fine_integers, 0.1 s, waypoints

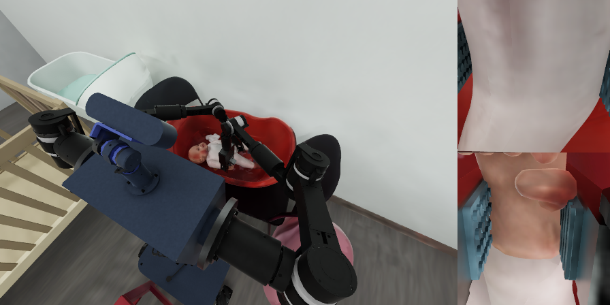R 381 2 82, -1 -3 -100, -100 3 1, 23. L 566 -20 80, 24 -34 -91, 89 45 7, 50. Camera -56 -238 1024, 48 26 -84, 47 -88 0
38073,151,8190,21623,-22384,177,2328,56628,-1951,7966,14551,23183,-2326,4977

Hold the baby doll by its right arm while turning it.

38045,329,7147,21847,-22176,244,0,56472,-2079,6966,14740,23078,-2388,4043
